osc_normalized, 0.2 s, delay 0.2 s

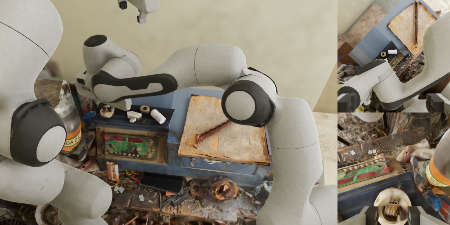R 357 310 314, 1 5 -100, 28 96 5, 32. L 313 168 717, 0 0 -100, -73 -68 0, 78. Camera -385 -14 1090, 69 9 -72, 13 -99 0

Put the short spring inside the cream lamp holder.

[0.022, 0.020, 0.118, 0.000, 0.000, 0.000, 0.21, 0.000, 0.000, 0.000, 0.000, 0.000, 0.000, -1.00]
